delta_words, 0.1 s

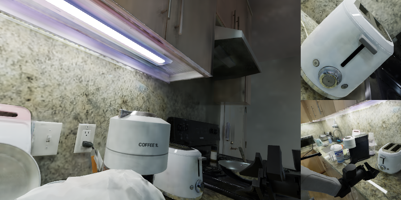R 331 171 530, -68 11 73, 47 -69 55, 68. Camera 295, -2 -15 99, 99 -11 0

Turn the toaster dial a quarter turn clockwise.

R right 3 down 23 near 5 tipnear 2 tipright 3 close 1
